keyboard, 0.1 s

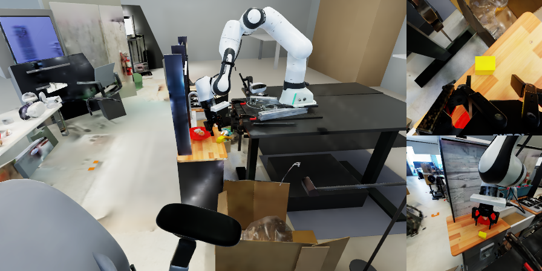R 66 641 1207, 26 94 -22, -66 0 -76, 72. Camera 701, -1 48 88, 100 3 0

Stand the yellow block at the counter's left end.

> x1
